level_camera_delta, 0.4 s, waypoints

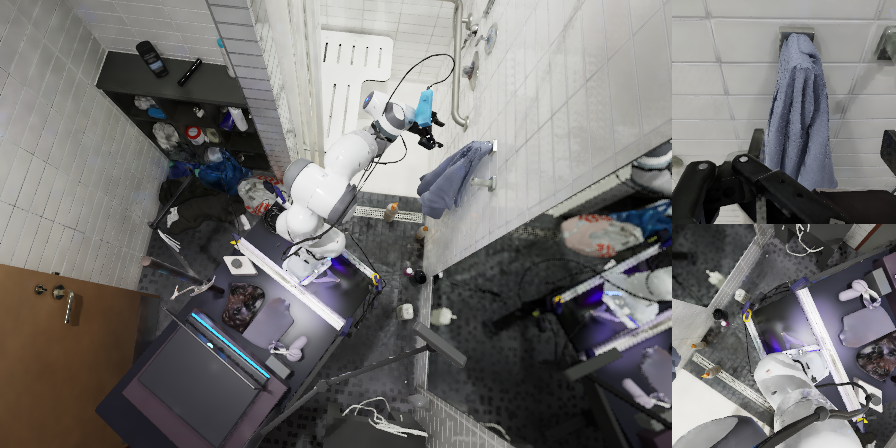R 402 1282 709, 86 49 -12, -14 0 -99, 81. Camera 2084, 0 96 27, 100 0 0

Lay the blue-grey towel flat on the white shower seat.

R533512488498495486500
